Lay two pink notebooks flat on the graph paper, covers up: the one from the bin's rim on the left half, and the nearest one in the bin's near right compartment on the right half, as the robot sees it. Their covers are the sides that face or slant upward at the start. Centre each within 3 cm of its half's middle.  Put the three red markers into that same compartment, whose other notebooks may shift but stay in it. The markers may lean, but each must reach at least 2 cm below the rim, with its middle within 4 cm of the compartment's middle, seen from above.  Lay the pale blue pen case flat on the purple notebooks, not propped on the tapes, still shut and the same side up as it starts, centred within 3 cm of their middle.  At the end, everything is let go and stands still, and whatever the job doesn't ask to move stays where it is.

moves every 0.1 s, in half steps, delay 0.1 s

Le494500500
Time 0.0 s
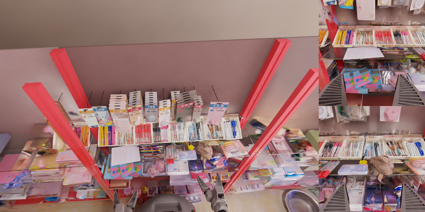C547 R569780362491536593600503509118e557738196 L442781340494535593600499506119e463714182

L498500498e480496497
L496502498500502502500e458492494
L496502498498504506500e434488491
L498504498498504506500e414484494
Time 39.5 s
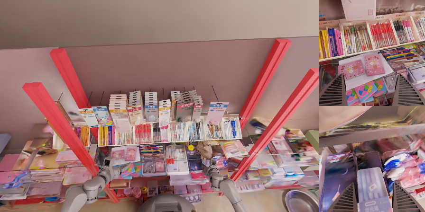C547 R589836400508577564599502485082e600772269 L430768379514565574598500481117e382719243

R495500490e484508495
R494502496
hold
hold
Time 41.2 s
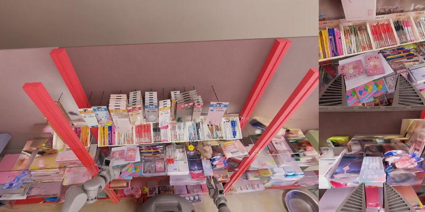C547 R590841382493543590600503506039e601760228 L430768379514565574598500481118e382719243

R494500536
R495502530
R493506530
R494504532
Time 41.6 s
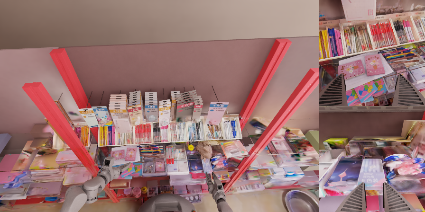C547 R590841389493543590600503506039e599764233 L430768379514565574598500481118e382719243

R495504522
R493504516
R493506514
R493504514
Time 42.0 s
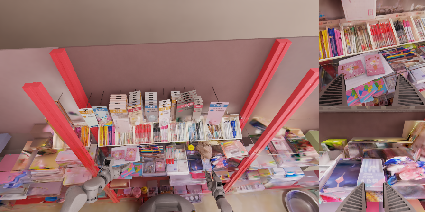C547 R590841394493542590600503506039e599766237 L430768379514565574598500481118e382719243

R493506512
R494506510
R494506510
R494506510
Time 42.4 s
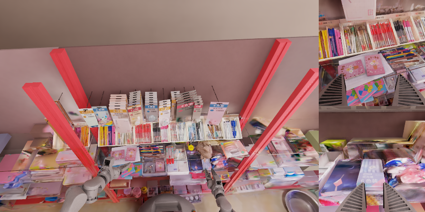C547 R590841396493542590600503506039e599767239 L430768379514565574598500481118e382719243

R494506508
R494506502
R494506500
R494506498
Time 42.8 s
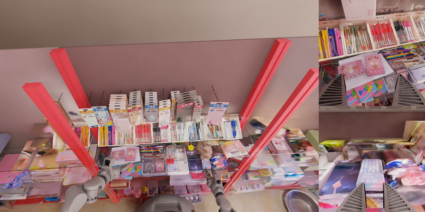C547 R590841398493542590600503506039e599767240 L430768379514565574598500481118e382719243

R494506498
R494506498
R496504500
hold
hold
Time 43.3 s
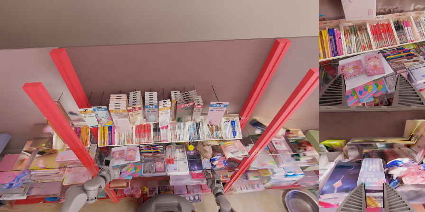C547 R589841397493543590600504506039e599767239 L430768379514565574598500481118e382719243

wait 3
R497486474
R495474448502500500500
R488456421
R478442411504498500500
R449432429502494498500
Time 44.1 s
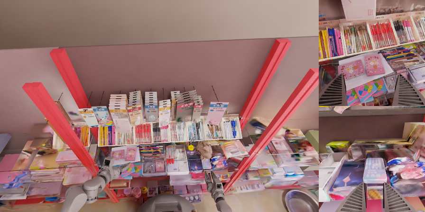C547 R586836387492542590600505506039e600762231 L430768379514565574598500481118e382719243

R430430449500492498500
R415426470500492498495
R413428480500492498495e495486478
R407430483500490498494e491494484
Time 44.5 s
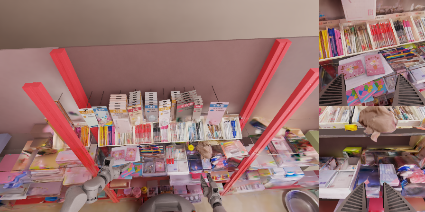C547 R572822378488542590599504511036e603754222 L430768379514565574598500481118e382719243

R409430483500492498500
R409428485500492500500
R408424491500492500500
R410420506500494498500
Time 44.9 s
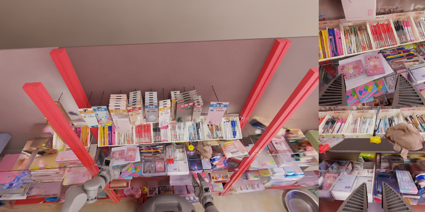C547 R553809374483543589598505517033e601755222 L430768379514565574598500481118e382719243

R409420518
R414416534500498500495
R418414546500500500495
R421412558502502500500
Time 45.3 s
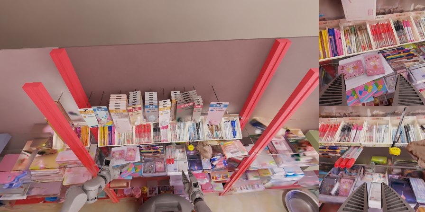C547 R535797376481546587598504519029e592765231 L430768379514565574598500481118e382719243

R423412564502504500500e334578612
R439424557502504500500e339550592
R456436548500504502500
R481466527
